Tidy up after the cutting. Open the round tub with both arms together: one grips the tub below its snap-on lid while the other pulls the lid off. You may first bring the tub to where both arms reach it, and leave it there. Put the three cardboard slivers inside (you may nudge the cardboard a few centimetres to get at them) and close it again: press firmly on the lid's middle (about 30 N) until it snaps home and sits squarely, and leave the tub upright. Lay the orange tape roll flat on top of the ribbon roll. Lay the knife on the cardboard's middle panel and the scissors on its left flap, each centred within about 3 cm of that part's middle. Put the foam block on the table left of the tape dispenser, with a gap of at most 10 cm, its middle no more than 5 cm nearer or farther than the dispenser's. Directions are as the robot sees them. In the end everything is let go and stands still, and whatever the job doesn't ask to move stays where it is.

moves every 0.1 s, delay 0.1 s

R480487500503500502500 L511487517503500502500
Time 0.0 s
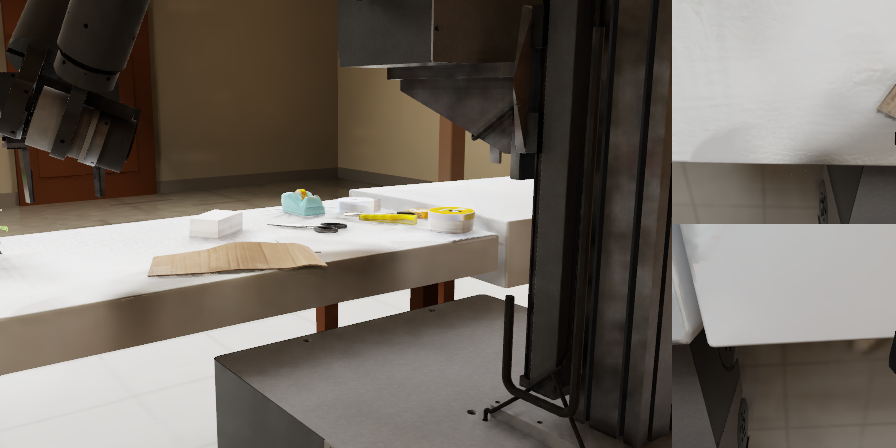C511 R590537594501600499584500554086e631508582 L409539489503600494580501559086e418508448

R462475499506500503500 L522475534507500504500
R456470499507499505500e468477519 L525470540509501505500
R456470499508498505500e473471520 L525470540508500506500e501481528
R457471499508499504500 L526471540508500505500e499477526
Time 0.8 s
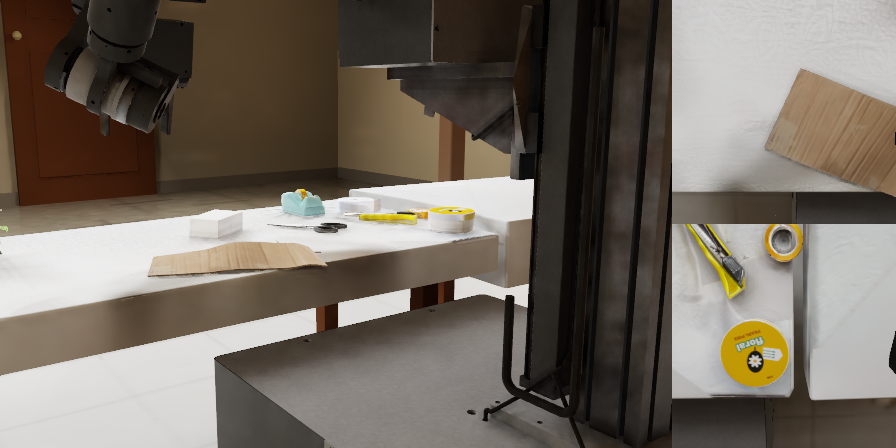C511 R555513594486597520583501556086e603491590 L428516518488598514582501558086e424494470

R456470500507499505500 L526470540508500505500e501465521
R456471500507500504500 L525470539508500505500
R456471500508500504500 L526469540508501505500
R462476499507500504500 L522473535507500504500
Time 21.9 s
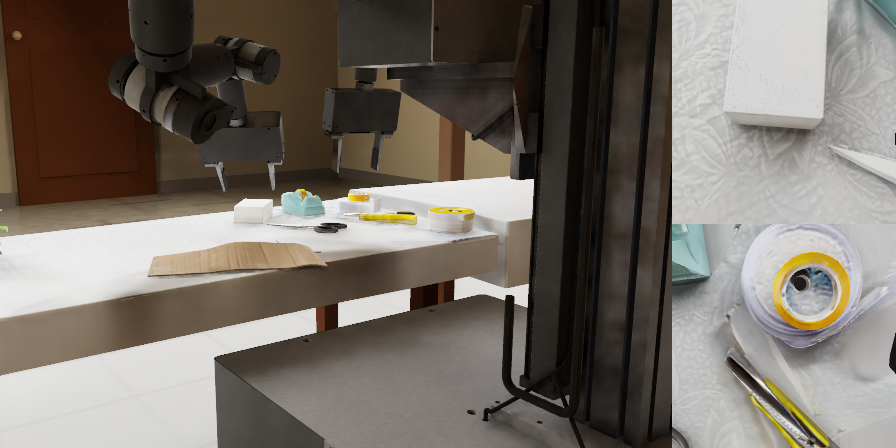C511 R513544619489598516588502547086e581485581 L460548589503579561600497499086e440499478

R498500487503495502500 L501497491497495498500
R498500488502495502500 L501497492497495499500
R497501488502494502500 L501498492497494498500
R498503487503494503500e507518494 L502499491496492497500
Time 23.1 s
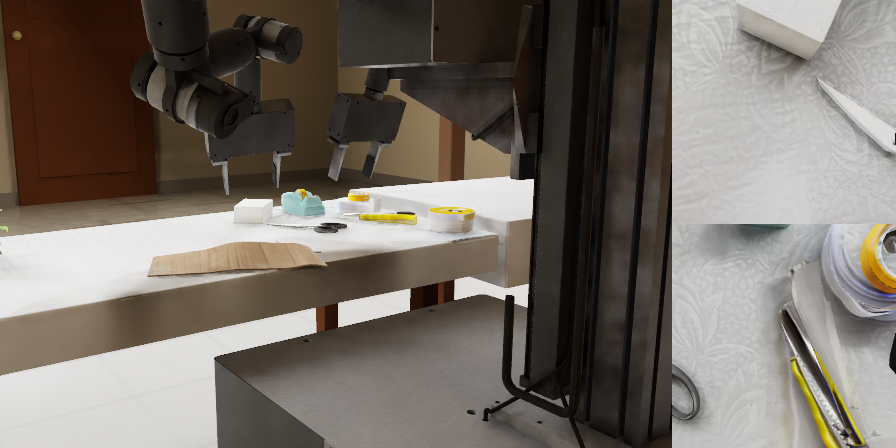C511 R509546604473594522572505569086e591500578 L463547578495588547594489532086e447499481

R497504487503493503500 L501499493497493498500
R497504487503493502500e506512492 L501500492496493498500
R499503491502496502500e504509493 L501499494497495498500
R499503491501496502500 L501499495498495498500
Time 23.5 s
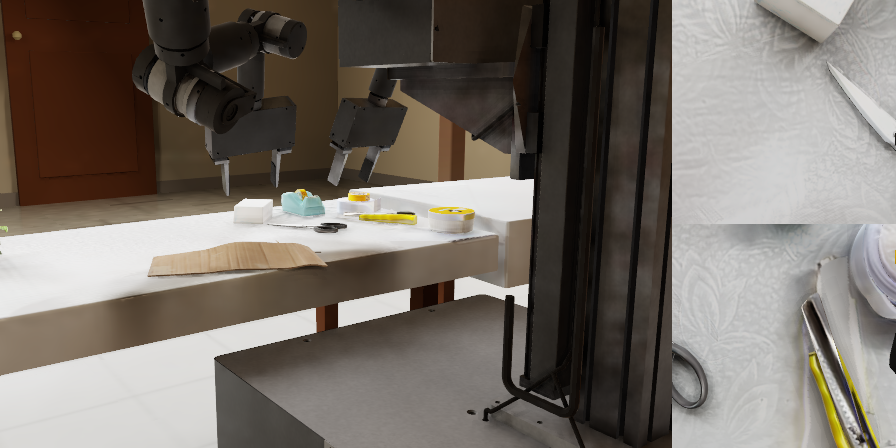C511 R508548599467592524565504576086e594505576 L463547575492591541590489542086e447497482

R497503488502494502500 L501500493497493498500
R497503487503493503500 L502499492496492498500e499492505
R497503487503493503500 L502499491496492498500e498490505
R499503492502496502500 L501499494497496498500
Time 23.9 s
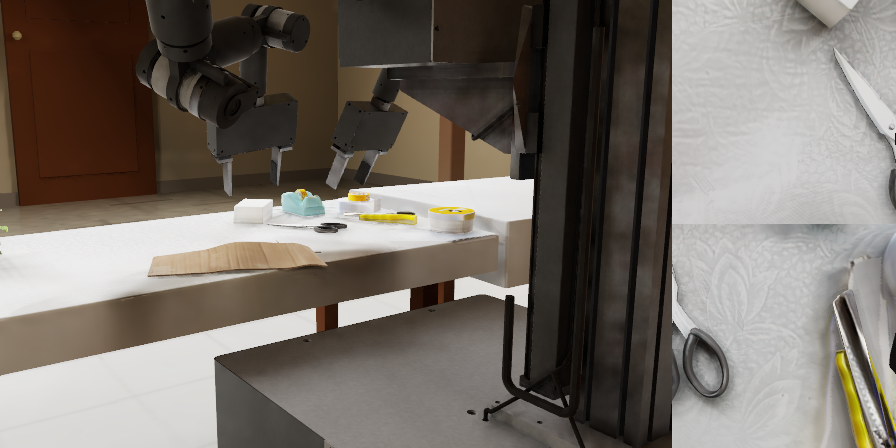C511 R507549593461589523558504581086e597508574 L464547572492593536585488552086e448495484

R499503492502496502500 L501499495497495498500
R498503488502494502500 L501499492496492498500
R497503487502493502500 L502499491496491497500
R497503489503494503500 L502500492496492497500
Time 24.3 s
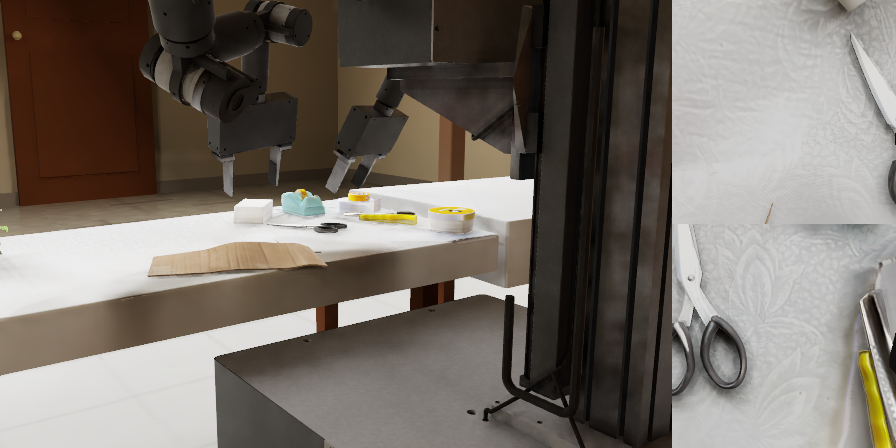C511 R506550589457587523551503586086e600511573 L464546569491595530579489561086e449493485

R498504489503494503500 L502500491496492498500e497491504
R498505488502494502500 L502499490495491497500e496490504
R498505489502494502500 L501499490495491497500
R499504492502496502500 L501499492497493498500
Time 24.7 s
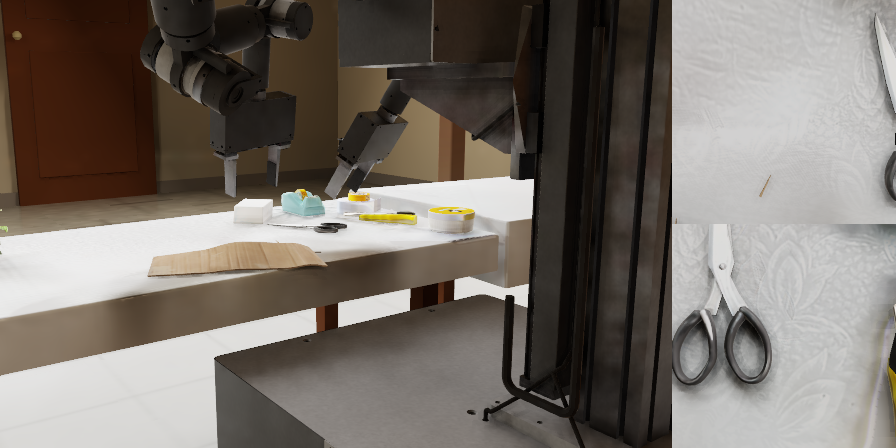C511 R505551584451584522543501590086e604513572 L465546564492597522569490571086e449490486

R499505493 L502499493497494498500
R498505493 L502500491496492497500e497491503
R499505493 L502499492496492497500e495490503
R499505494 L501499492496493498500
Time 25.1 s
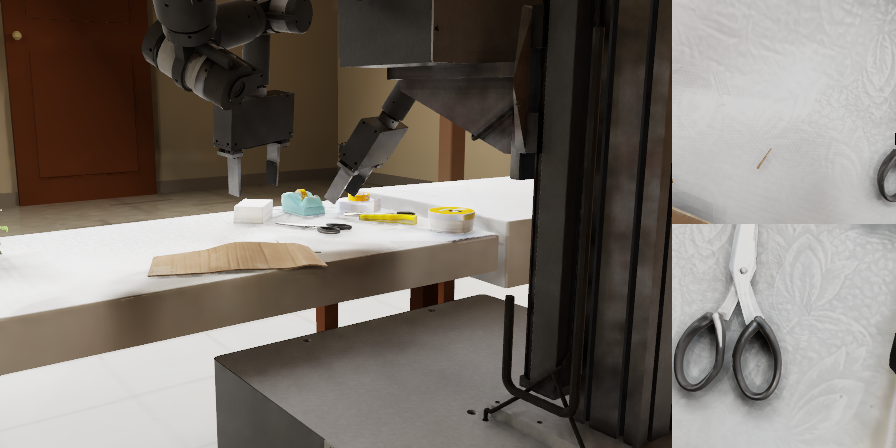C511 R504553581449583522540500591086e605515570 L466546561494599516560491579086e449488487

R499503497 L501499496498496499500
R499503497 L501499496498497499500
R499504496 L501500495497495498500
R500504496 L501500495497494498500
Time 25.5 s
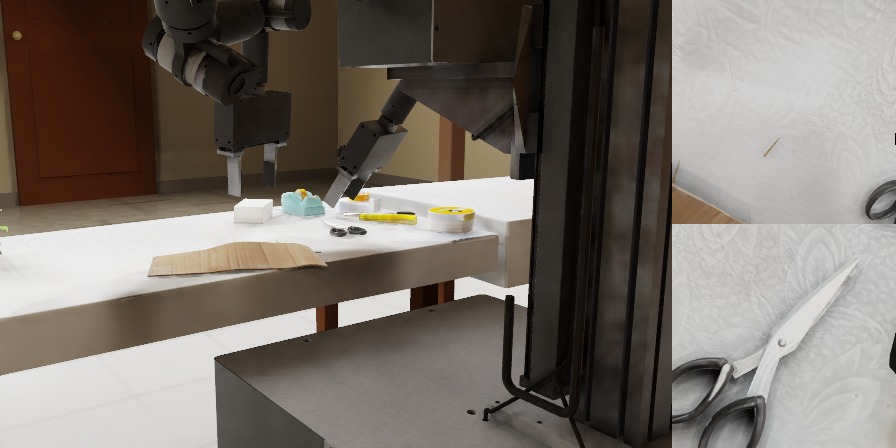C511 R504555579449583522540500592086e605515569 L466546559495599511554494584086e449486488

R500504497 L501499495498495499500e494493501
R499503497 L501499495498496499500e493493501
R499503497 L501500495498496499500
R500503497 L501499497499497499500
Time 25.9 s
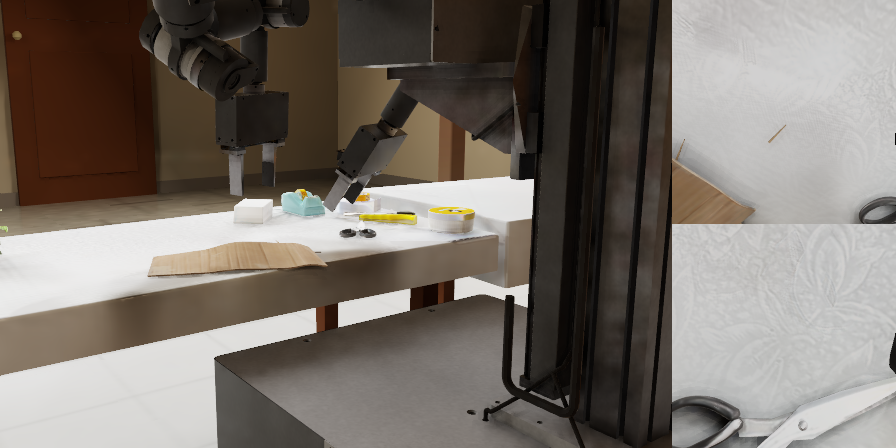C511 R504556578449583522540500592086e605516568 L466546556496600507547496588086e448484489

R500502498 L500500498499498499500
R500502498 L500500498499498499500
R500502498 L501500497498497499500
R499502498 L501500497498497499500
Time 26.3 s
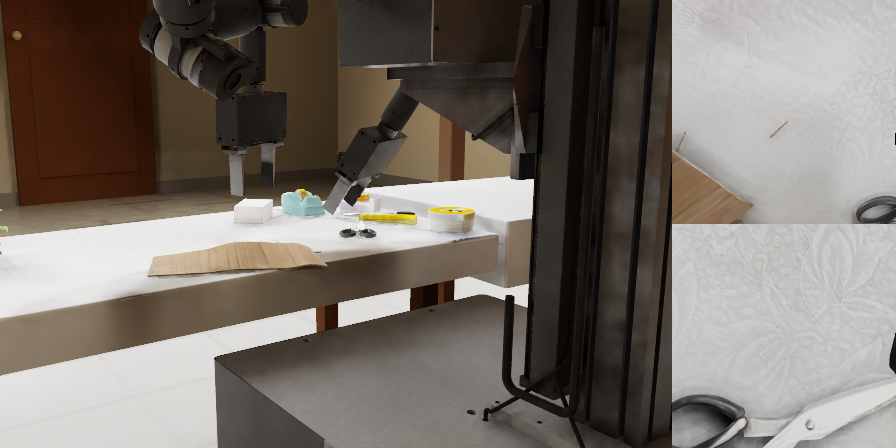C511 R504557577449583522540500592086e605516567 L466546555497600505544497590086e448484489

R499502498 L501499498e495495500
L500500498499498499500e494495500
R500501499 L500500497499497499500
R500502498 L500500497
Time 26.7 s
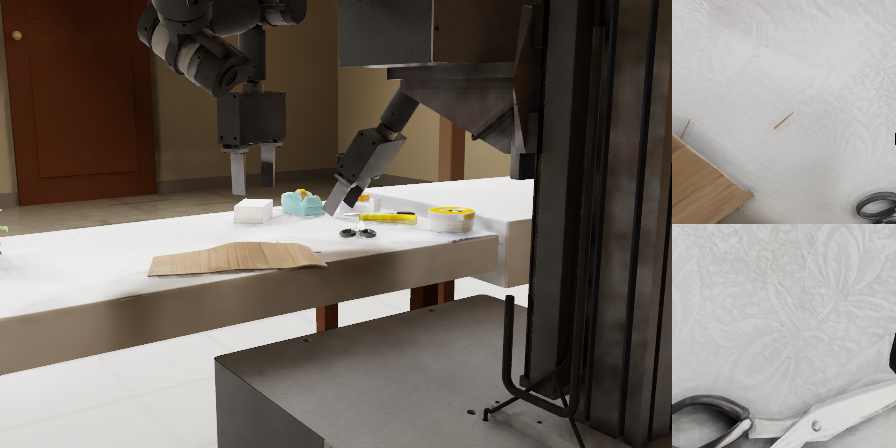C511 R503558576449583522540500592086e605517567 L467545554498600503541498591086e447482489

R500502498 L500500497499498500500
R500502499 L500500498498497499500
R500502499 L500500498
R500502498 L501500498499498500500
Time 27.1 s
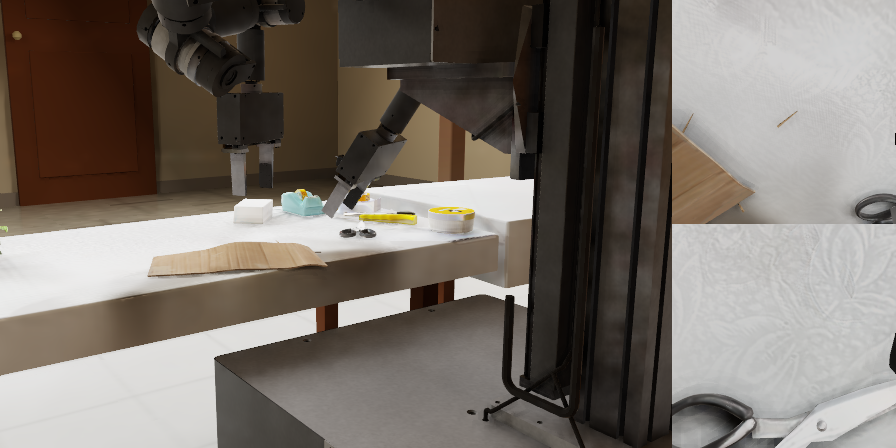C511 R503559576449583522540500592086e605517567 L467546553499600501538499593086e447482489

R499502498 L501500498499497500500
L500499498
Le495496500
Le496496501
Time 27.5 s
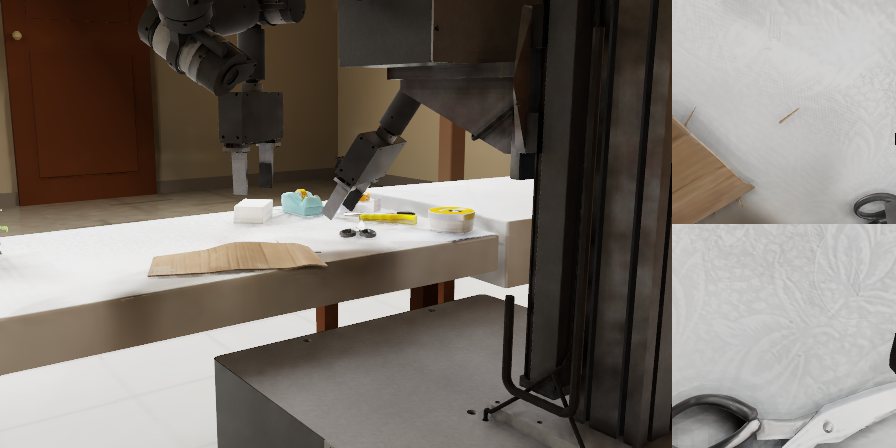C511 R503559575449583522540500592086e605517566 L467545552499600500535500594086e447482489

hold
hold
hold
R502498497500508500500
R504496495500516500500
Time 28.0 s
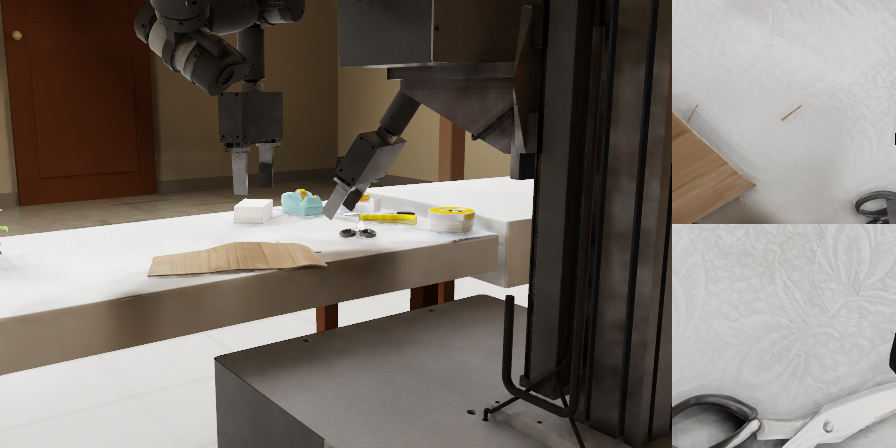C511 R503559575450583523543501590086e604517565 L467545552500600500535500594086e446481489

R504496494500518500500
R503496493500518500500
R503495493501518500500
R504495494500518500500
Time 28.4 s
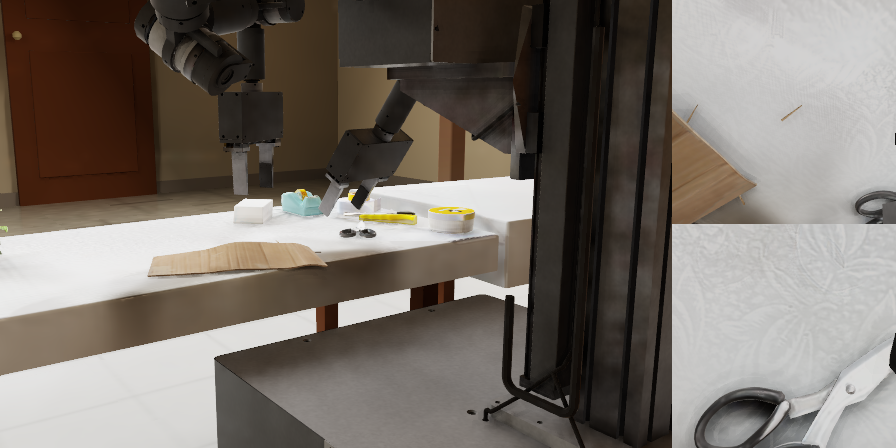C511 R505557573457583536566501575086e598519558 L467545552500600500535500594086e446481489

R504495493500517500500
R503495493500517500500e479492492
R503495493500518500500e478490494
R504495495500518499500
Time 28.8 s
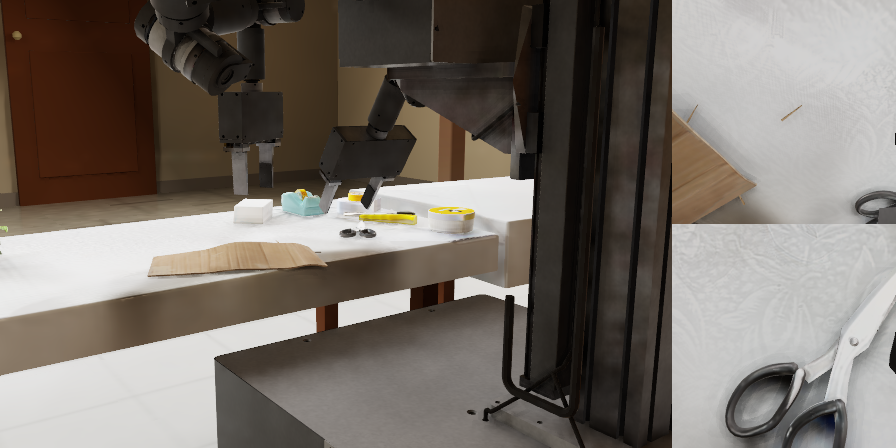C511 R507556569469584546584502554086e589518551 L467545552500600500535500594086e446481489

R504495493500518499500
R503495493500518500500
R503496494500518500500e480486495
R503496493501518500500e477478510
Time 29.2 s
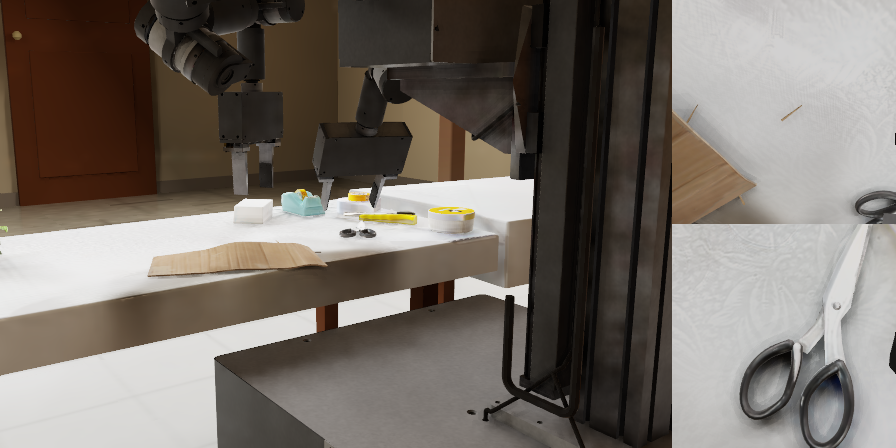C511 R508554567484584552596501528086e580513546 L467545552500600500535500594086e446481489

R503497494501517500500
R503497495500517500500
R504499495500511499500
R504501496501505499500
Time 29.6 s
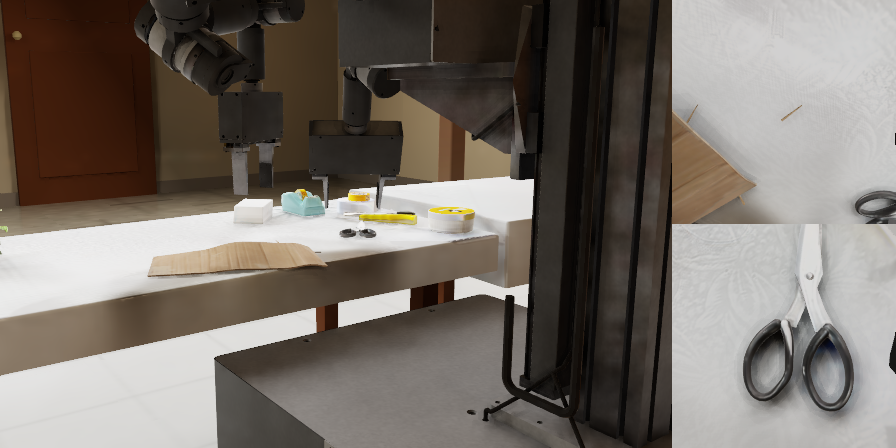C511 R510553564498584555600501501086e570501552 L467545552500600500535500594086e446481489

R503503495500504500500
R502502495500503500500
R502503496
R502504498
